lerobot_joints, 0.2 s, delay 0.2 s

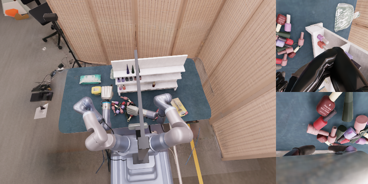R joints 92 -107 -30 -92 -50 82 -75, 333 53 83, 51 2 -86, -3 100 0, 27, tips -12 93 116, -30 118 140, -36 77 107, -45 70 82, -59 66 70. L joints -64 -85 10 -125 36 125 48, 417 204 248, 55 -31 -77, 82 3 57, 18, tips -1 92 112, 17 113 143, 21 79 91, 37 76 80, 50 77 62. Camera -143 14 1289, 46 -1 -89, -4 -100 0
{"right_j1.pos": 91.6, "right_j2.pos": -106.8, "right_j3.pos": -30.4, "right_j4.pos": -91.6, "right_j5.pos": -50.3, "right_j6.pos": 81.5, "right_j7.pos": -74.7, "right_grip.pos": 28, "right_thumb_x.pos": -11.8, "right_thumb_y.pos": 92.9, "right_thumb_z.pos": 116.1, "right_index_x.pos": -30.4, "right_index_y.pos": 118.1, "right_index_z.pos": 140.5, "right_middle_x.pos": -36.3, "right_middle_y.pos": 76.7, "right_middle_z.pos": 106.9, "right_ring_x.pos": -45.4, "right_ring_y.pos": 69.6, "right_ring_z.pos": 81.5, "right_little_x.pos": -58.9, "right_little_y.pos": 66.0, "right_little_z.pos": 69.5, "left_j1.pos": -64.3, "left_j2.pos": -85.4, "left_j3.pos": 10.0, "left_j4.pos": -125.0, "left_j5.pos": 36.3, "left_j6.pos": 124.8, "left_j7.pos": 48.3, "left_grip.pos": 18, "left_thumb_x.pos": -1.0, "left_thumb_y.pos": 92.5, "left_thumb_z.pos": 111.7, "left_index_x.pos": 17.3, "left_index_y.pos": 112.9, "left_index_z.pos": 142.9, "left_middle_x.pos": 21.3, "left_middle_y.pos": 78.9, "left_middle_z.pos": 90.8, "left_ring_x.pos": 36.9, "left_ring_y.pos": 76.1, "left_ring_z.pos": 80.4, "left_little_x.pos": 49.6, "left_little_y.pos": 77.3, "left_little_z.pos": 62.0}

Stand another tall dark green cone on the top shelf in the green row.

{"right_j1.pos": 101.8, "right_j2.pos": -109.0, "right_j3.pos": -27.5, "right_j4.pos": -92.2, "right_j5.pos": -44.5, "right_j6.pos": 72.6, "right_j7.pos": -79.7, "right_grip.pos": 34, "right_thumb_x.pos": -11.8, "right_thumb_y.pos": 92.9, "right_thumb_z.pos": 116.0, "right_index_x.pos": -30.4, "right_index_y.pos": 117.9, "right_index_z.pos": 140.4, "right_middle_x.pos": -36.3, "right_middle_y.pos": 76.7, "right_middle_z.pos": 106.9, "right_ring_x.pos": -45.4, "right_ring_y.pos": 69.6, "right_ring_z.pos": 81.5, "right_little_x.pos": -58.9, "right_little_y.pos": 66.0, "right_little_z.pos": 69.5, "left_j1.pos": -64.3, "left_j2.pos": -85.4, "left_j3.pos": 10.0, "left_j4.pos": -125.0, "left_j5.pos": 36.3, "left_j6.pos": 124.8, "left_j7.pos": 48.3, "left_grip.pos": 25, "left_thumb_x.pos": -1.1, "left_thumb_y.pos": 92.7, "left_thumb_z.pos": 110.9, "left_index_x.pos": 17.3, "left_index_y.pos": 112.0, "left_index_z.pos": 142.5, "left_middle_x.pos": 21.3, "left_middle_y.pos": 78.9, "left_middle_z.pos": 90.8, "left_ring_x.pos": 36.9, "left_ring_y.pos": 76.1, "left_ring_z.pos": 80.4, "left_little_x.pos": 49.6, "left_little_y.pos": 77.3, "left_little_z.pos": 62.0}
